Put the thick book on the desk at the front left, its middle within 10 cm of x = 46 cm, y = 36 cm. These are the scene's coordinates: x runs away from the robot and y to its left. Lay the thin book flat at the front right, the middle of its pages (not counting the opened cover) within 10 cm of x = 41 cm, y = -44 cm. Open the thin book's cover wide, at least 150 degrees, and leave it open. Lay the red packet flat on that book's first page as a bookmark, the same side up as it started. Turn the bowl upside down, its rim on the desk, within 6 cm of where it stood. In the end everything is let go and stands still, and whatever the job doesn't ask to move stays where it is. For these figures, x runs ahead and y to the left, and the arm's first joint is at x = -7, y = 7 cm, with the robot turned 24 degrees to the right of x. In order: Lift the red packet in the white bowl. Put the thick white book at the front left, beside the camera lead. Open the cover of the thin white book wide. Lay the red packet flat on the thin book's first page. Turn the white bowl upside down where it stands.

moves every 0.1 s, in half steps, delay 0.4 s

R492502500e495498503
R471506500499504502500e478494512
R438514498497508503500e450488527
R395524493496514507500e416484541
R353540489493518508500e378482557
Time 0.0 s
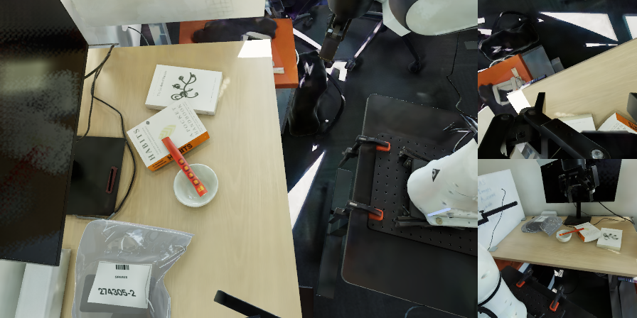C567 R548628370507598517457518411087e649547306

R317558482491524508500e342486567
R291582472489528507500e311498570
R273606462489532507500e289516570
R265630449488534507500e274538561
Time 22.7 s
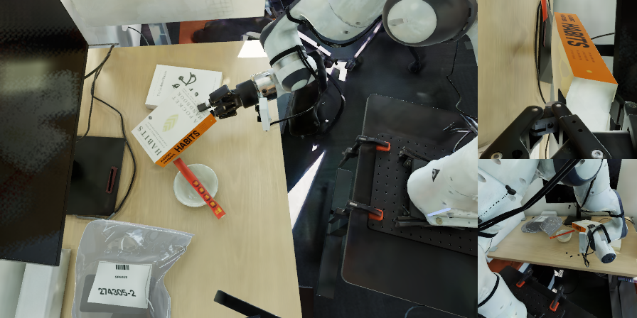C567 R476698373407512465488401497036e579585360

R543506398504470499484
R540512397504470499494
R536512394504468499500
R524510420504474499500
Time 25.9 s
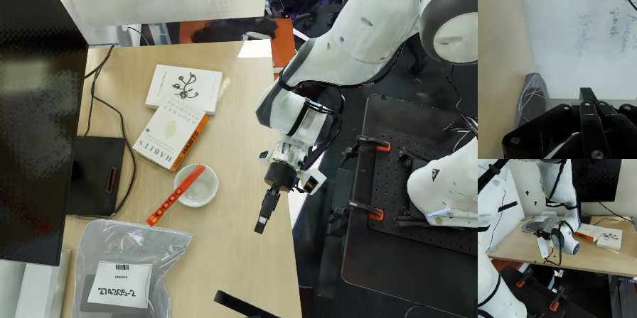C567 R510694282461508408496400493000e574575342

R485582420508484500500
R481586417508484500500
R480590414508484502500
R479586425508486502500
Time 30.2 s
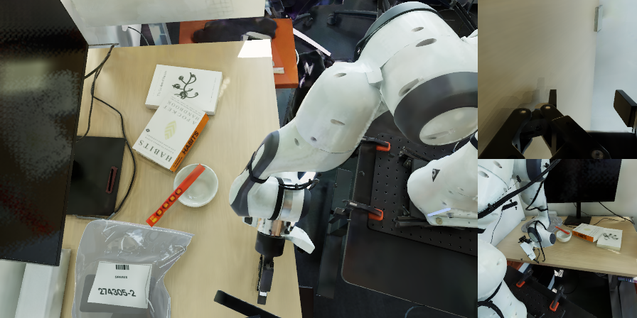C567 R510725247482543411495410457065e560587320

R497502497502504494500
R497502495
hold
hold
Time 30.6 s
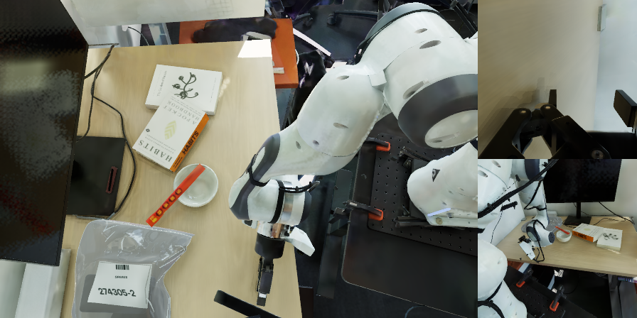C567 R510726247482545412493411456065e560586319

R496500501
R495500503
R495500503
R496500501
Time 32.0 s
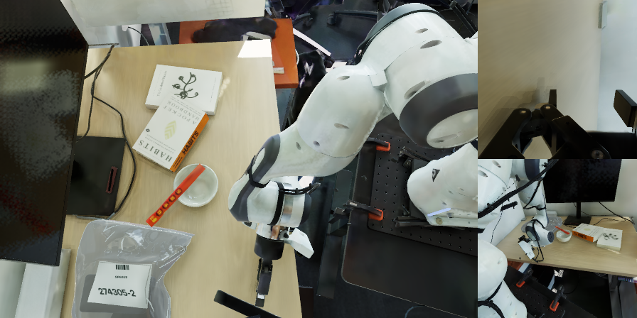C567 R509726247482546413491411455066e561585320

R514412613500530500510
R512426604498530501500
R511442595498530501500
R512460564496522501500
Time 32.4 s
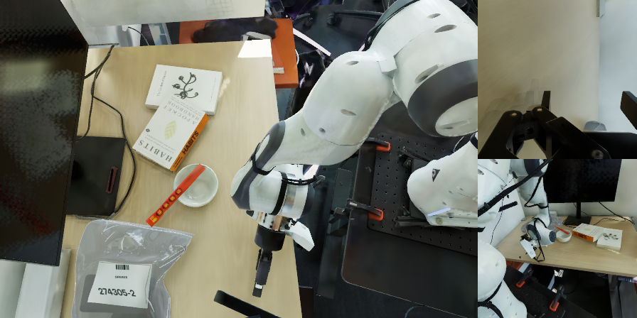C567 R508719260472547416485412455087e566579323

R506468564496522501500
R500472569495524503500
R494472582497526503500
R496474570497522503500
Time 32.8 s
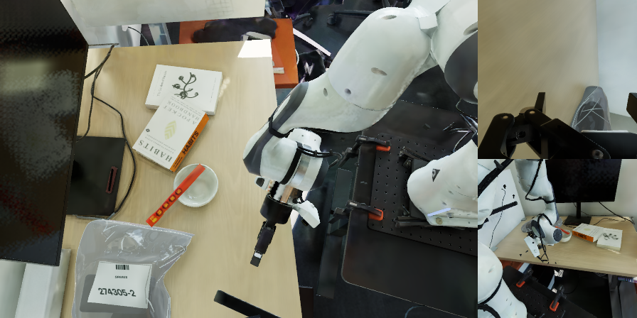C567 R508713273461548422478412457087e572571327

R494474575496524505500
R493472577496526505500
R490472587496528505500
R493474571496522505500
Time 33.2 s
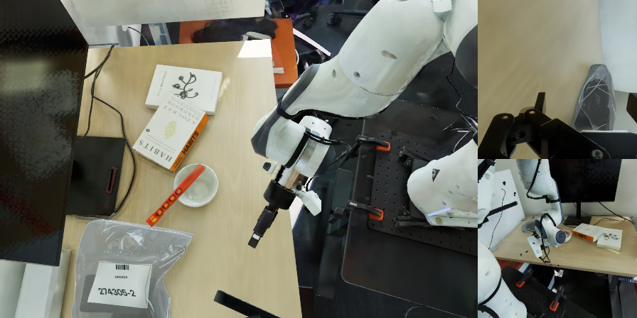C567 R506712284452549427472413459087e576568330

R492474573496522505500
R491474577496524505500
R489474584496528505500
R492476569496524505500
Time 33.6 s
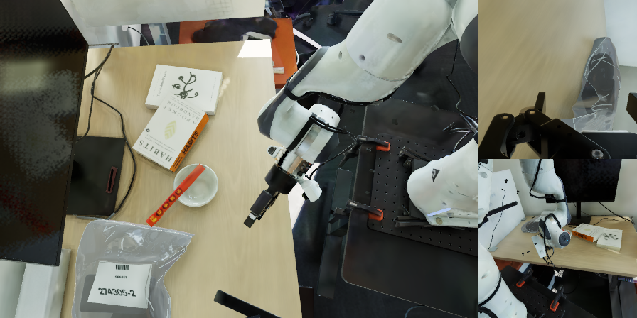C567 R504710296444549434467413463087e578567332

R489478572496524505500
R484480574497526503500
R481482584497528503500
R483484568497522503500
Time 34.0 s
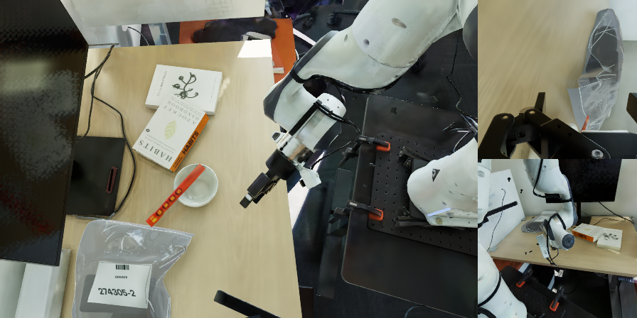C567 R502709310435549442463413468087e581566335

R478488573499522504500
R470492577499522504500
R463496587499524504500
R471500568499518504500
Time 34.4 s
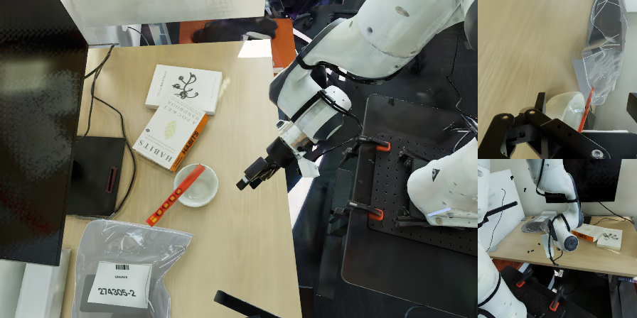C567 R500708320429549450459413472087e582565337

R468508572499520502500
R467518576499522502500
R459524586500524500500
R468524570500518500500
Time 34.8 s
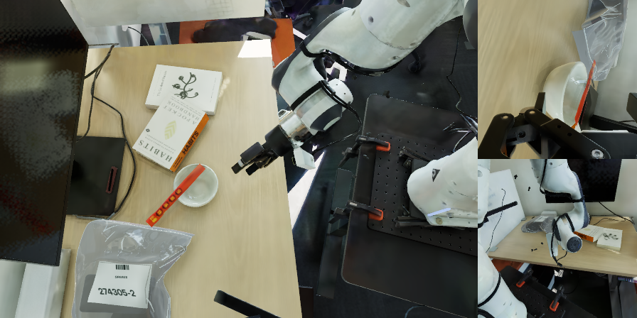C567 R496707332423548459457412477087e583565339

R465528573500518500500
R464530579501520498500
R458532590501524498500
R466528571501518498500
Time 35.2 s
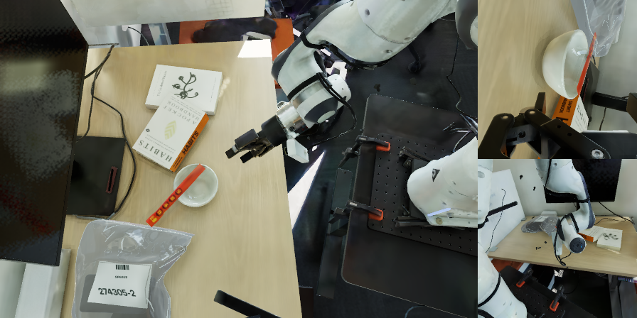C567 R492708342419548467456412482087e582567341

R463530572500518500500
R464532577501520498500
R463534581502520499500
R469532568502518499500
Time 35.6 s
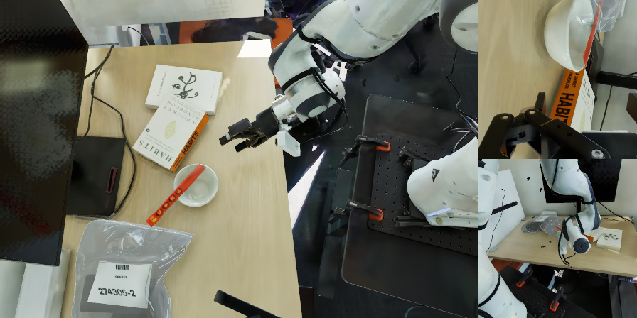C567 R488709351416548474454412486087e580570343

R472532558502514499500
R474532551501512498500
R478530546501510498500
R479528542502508499500
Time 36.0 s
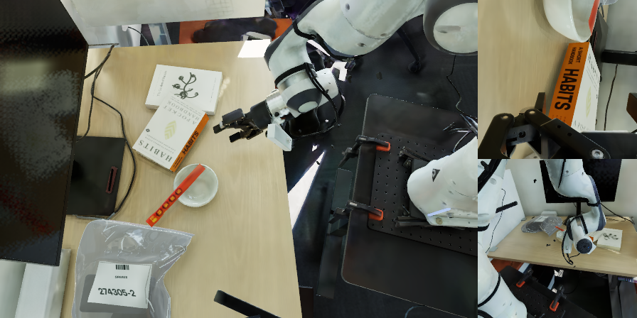C567 R484712361414548482453412490087e578573346

R483526537502506499500
R486524531
R487524529502506501500
R489522528
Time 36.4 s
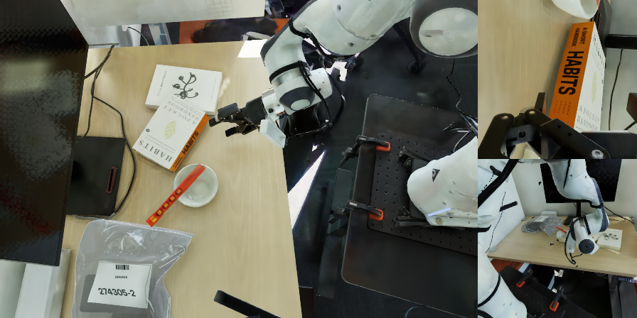C567 R481714367413548486452412493087e576576347

R489522528
R491520524502504499500
R492516520
R493514515
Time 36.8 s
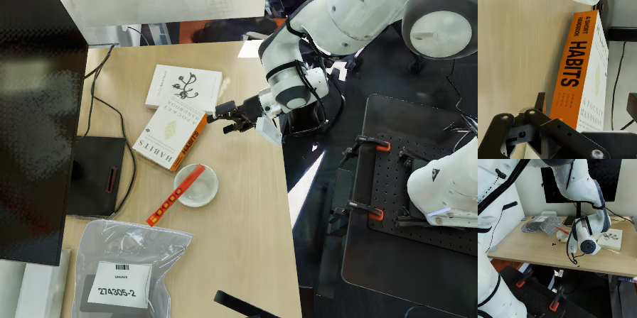C567 R479716370413548488452412494087e575579348

R495514511
R497512510
R498514508
R498512506
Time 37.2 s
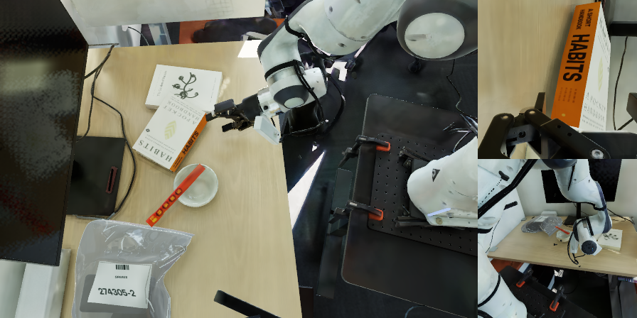C567 R478716372413548489452412494087e574580349

R499510504
R498506501
hold
hold
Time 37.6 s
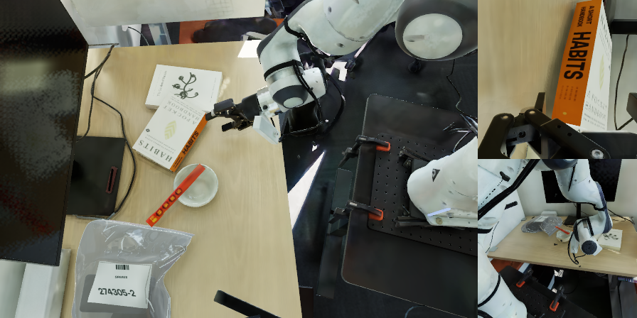C567 R478718373413548490452413495087e574581349

hold
hold
hold
R504498501
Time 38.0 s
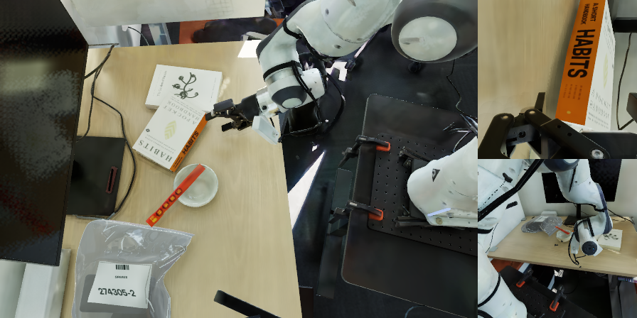C567 R478718373413549490452413495087e573581349

R502498501
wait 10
R489504501
R477510501
R463518504
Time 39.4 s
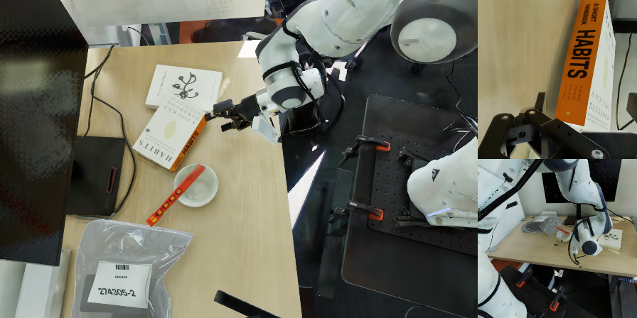C567 R478718373413549490452413494087e573582349

R453526504
R446534505
R444540504
R446540505
R449538503
R455532503
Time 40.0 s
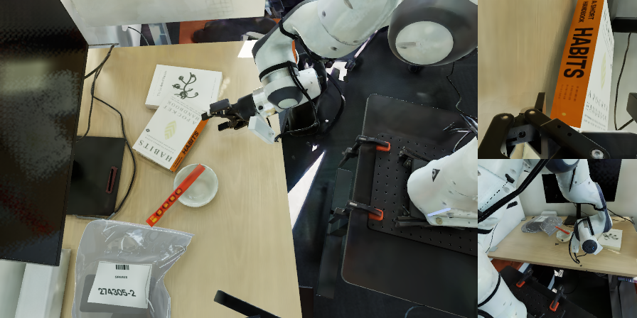C567 R473719373413548491452413492087e571584349

R460526502494502498500
R464522502494502498500
R468518501494502498500
R469516499494502498500
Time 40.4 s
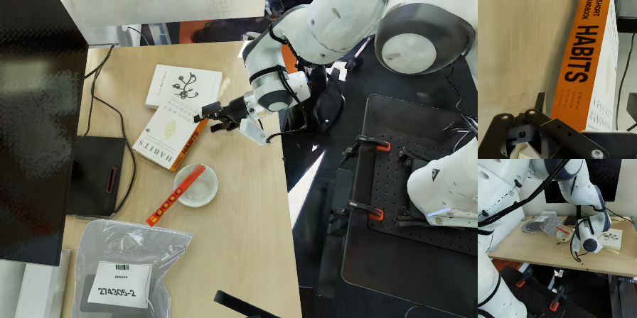C567 R467722374413548491452413491087e568588349

R471514500492502498500
R471514498492504498500
R471514498492502500500
R471514498494502500500
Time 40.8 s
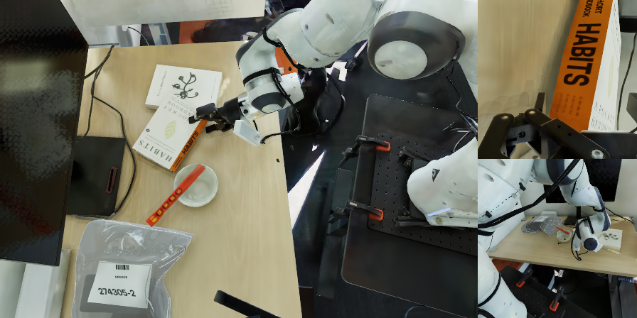C567 R464723374413548491452413491087e567590349

R471516498494502498500
R469514499494502498500
R467512498494502498500
R471506498494502500500
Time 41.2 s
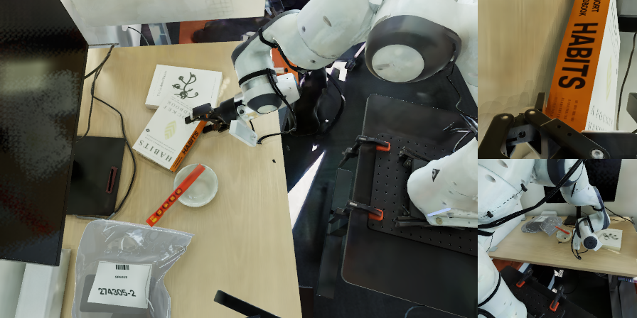C567 R462723373413548491452413491087e566592348

R473498498494502500495
R477494499493502502492
R477488499493502502492
R484484499492502512482
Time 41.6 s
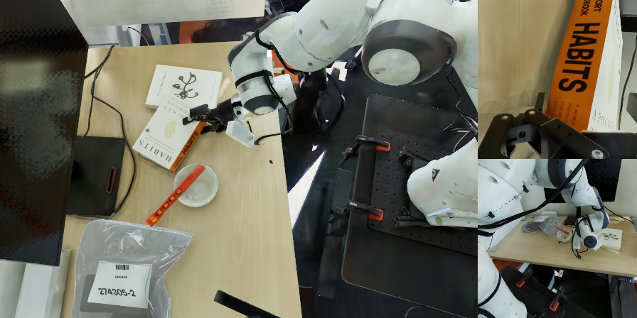C567 R460724373414549491451413491087e565593348

R490480499492502520485
R496476499492500527488
R498480499492500525500
R505480504494500525485
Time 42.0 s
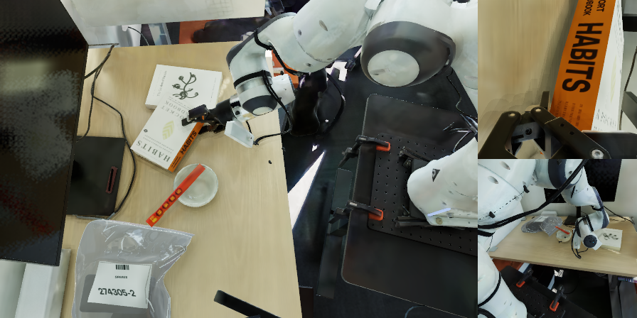C567 R460724373414550491451413492076e565593348

R507478504496500528485
R510474503495500530488
R508474502495500530500
R504478501497500524460
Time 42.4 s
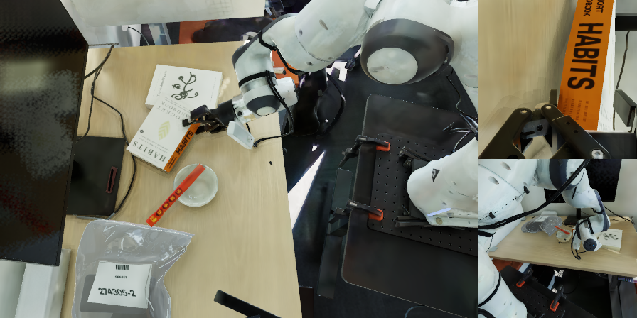C567 R460723373410542490458409495061e566594350

R500480500497500518460
R496480499498500512460
R494480498497500511460
R494478498497500510460
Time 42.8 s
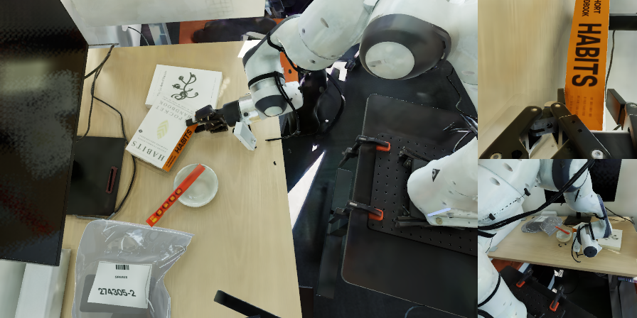C567 R462722374406533490467406496046e567595352

R494478498497500510490
R494480498497500510490
R494484498498500508490
R496488499
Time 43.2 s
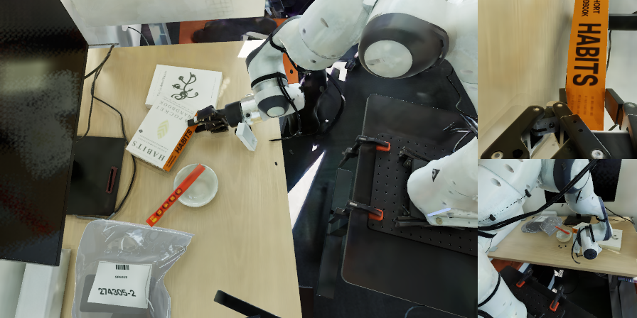C567 R462722374406531490469405496045e567595353

R497494497
R499496498
R499498498
hold
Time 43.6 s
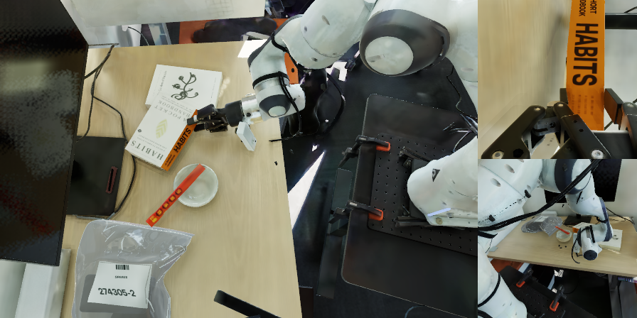C567 R462720374405528490472404497044e568595354

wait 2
R503498505
R507498512
R511498520
R515496527501498498490
R519498535
R520498537
R517498532
R514500523
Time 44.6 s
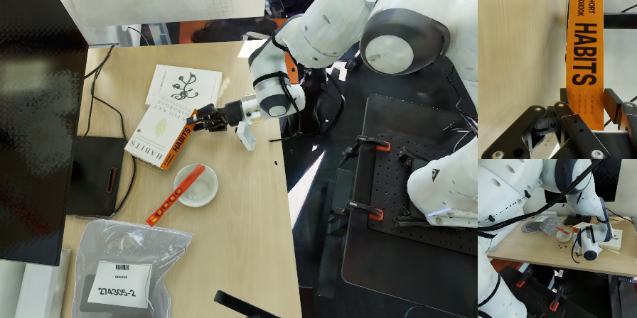C567 R462719375404527490473404497043e568595355

R511502518500500494514
R510504516500500494507
R510504514500500494507
R510504514498500493500
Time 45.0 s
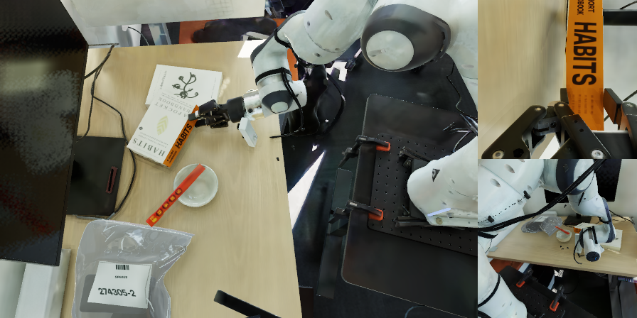C567 R463719377404526490474404496043e569595356

R511506512498500493500
R509508505498498493500
R504508499497498495500
R502506494
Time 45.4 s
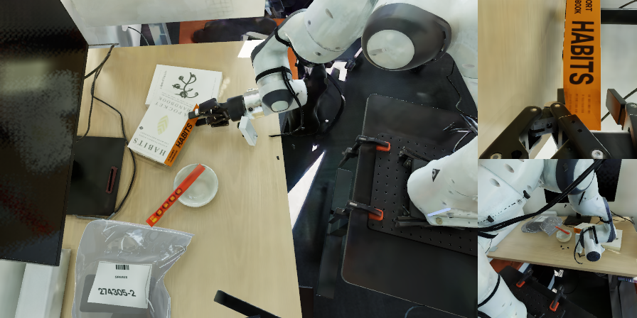C567 R463718379404526490474404496050e569595356

R500506494
R498504493
R497502495
R491504495502500494508
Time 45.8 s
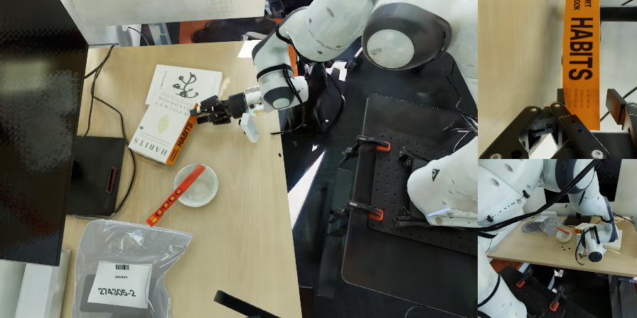C567 R464719380404528490473404497050e569595356

R485508495502500488508
R480512496503500484513
R477516499502500480507
R477524499503500478513
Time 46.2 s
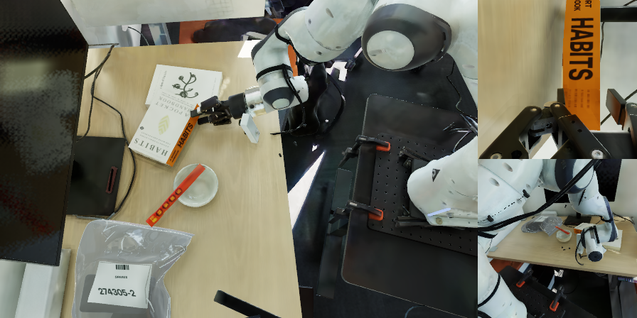C567 R464720379405530489470405497055e569594355

R479530502503500478508
R478532504502500480513
R482536505502500480507
R483534507503500484505
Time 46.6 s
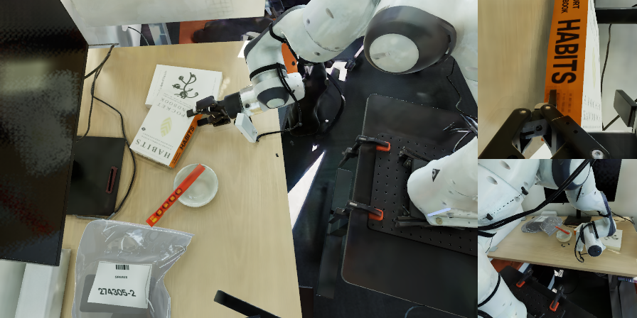C567 R461719378408539489462408495070e568592352

R486534506501502490500
R488536507
R488536507501502498508
R485538508501500498508
